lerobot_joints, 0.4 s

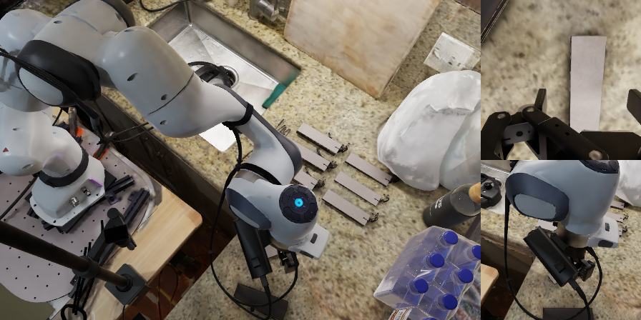R joints -46 29 -30 -114 20 136 -52, 589 151 178, 0 -3 -100, -81 58 -2, 79. Camera 627 -63 1157, -24 33 -91, 81 59 0
{"j1.pos": -46.1, "j2.pos": 28.9, "j3.pos": -30.4, "j4.pos": -113.6, "j5.pos": 19.7, "j6.pos": 136.4, "j7.pos": -51.8, "grip.pos": 100}

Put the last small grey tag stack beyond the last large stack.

{"j1.pos": -48.0, "j2.pos": 30.9, "j3.pos": -28.3, "j4.pos": -112.8, "j5.pos": 22.7, "j6.pos": 138.0, "j7.pos": -54.4, "grip.pos": 100}
